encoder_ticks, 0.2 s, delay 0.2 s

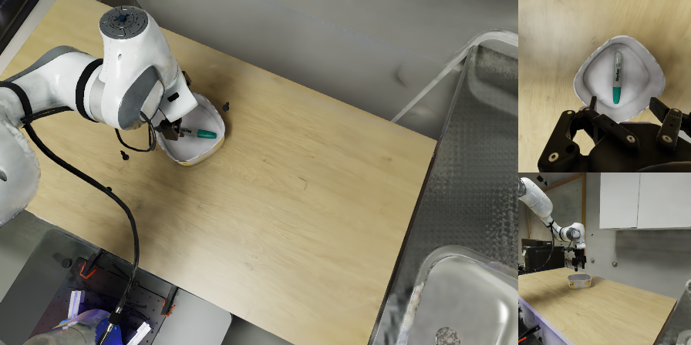R joints -5 11 5 -118 -4 130 78, 586 -3 123, 2 -3 -100, 97 25 1, 84. Camera 357 -304 868, 23 10 -97, 41 -91 0
1991,2175,2110,706,2005,3525,2936,84

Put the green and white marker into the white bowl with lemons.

1989,2191,2113,723,2023,3510,2919,84
